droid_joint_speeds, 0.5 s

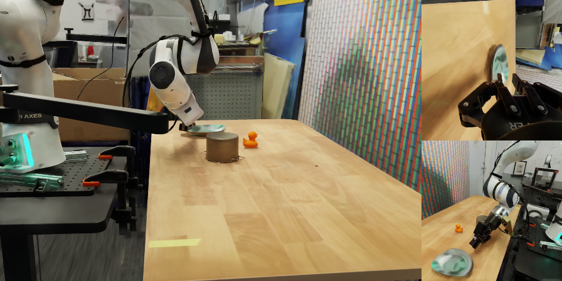R joints -4 26 33 -142 127 140 -84, 387 363 71, 23 84 -50, 16 47 87, 24. Camera 384 -1047 339, 4 97 -23, 100 -4 1

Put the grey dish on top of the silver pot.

[0.04, 0.00, -0.04, 0.00, 0.01, -0.01, 0.01, 0.70]
